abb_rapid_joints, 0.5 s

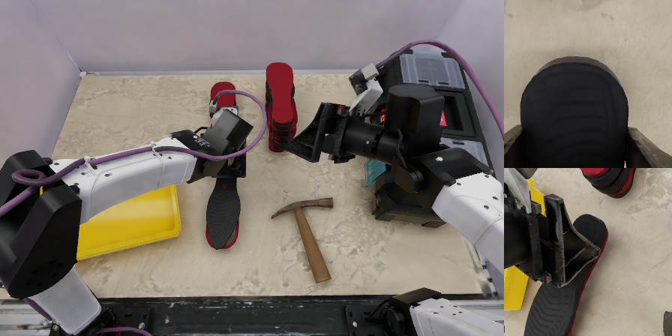R joints 15 70 52 -11 -32 23, 314 -117 228, 58 69 -42, 41 -70 -58, 89. L joints -41 107 72 -24 -21 -34, 352 53 66, 58 -5 -81, -4 -100 3, 51. Camera 0 -7 694, 49 -1 -87, -1 -100 0
T_ROB_R: MoveAbsJ [14.9,69.6,51.6,-10.9,-31.6,23.5], vmax, fine, tool0;
T_ROB_R: g_MoveTo 89.4;
T_ROB_L: MoveAbsJ [-41.2,106.9,71.8,-24.0,-21.1,-33.9], vmax, fine, tool0;
T_ROB_L: g_MoveTo 50.9;

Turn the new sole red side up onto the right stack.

T_ROB_R: MoveAbsJ [15.0,69.3,47.6,-4.4,-31.6,31.5], vmax, fine, tool0;
T_ROB_R: g_MoveTo 90.1;
T_ROB_L: MoveAbsJ [-34.8,98.0,62.8,-11.8,-2.2,-44.8], vmax, fine, tool0;
T_ROB_L: g_MoveTo 11.0;
